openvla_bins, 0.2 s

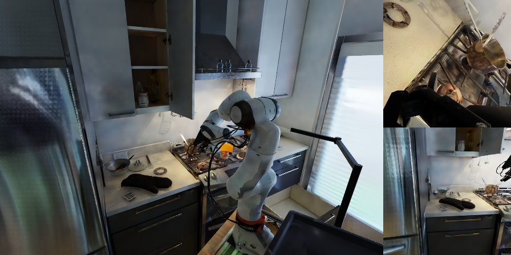R 57 132 1350, -44 28 85, 42 -78 47, 88. Camera 870, 0 -94 -33

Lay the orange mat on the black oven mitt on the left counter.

166 134 149 146 135 116 255
